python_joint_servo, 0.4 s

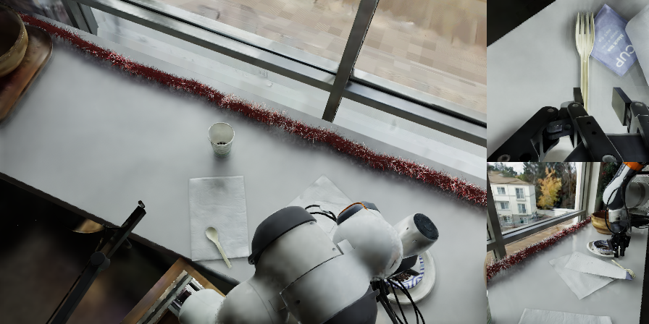R joints -10 12 -12 -140 1 135 -4, 369 -156 63, -29 9 -95, 31 95 -1, 36. Camera -19 -36 1270, 36 27 -89, 63 -78 1
arm.servo_j([-0.174, 0.216, -0.210, -2.441, 0.017, 2.357, -0.066])
arm.gripper.move(0.036)

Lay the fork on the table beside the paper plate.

arm.servo_j([-0.188, 0.271, -0.206, -2.409, 0.045, 2.392, -0.104])
